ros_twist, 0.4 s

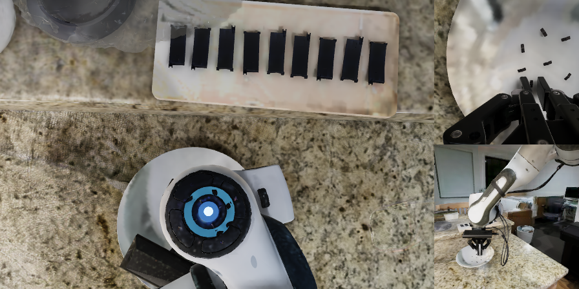R 549 234 23, -1 0 -100, 47 88 0, 15. Camera 554 222 803, 12 1 -99, 3 -100 -1

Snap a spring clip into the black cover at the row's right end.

twist: {linear: {x: -0.007, y: -0.001, z: 0.015}, angular: {x: -0.02, y: 0.02, z: 0.01}}
gripper: {position: 0.015}
